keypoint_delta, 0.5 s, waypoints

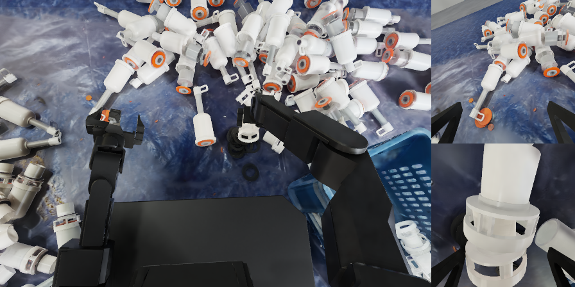R 188 874 308, 1 99 -10, 100 -1 -9, 94. L -246 669 263, -4 39 92, 96 29 -8, 99. Camera 955, 5 96 26, 100 -5 0

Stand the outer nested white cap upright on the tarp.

R491510496501498498492500499
